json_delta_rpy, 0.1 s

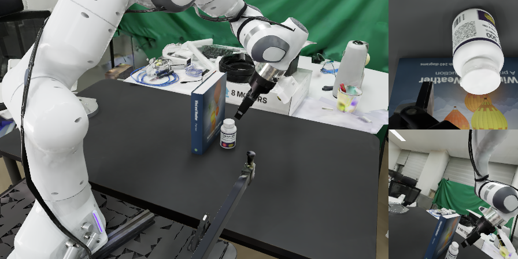R 605 -200 145, -1 42 -91, -100 -1 1, 85. Camera -397 -517 717, 76 38 -52, 44 -90 0

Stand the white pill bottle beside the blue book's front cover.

{}
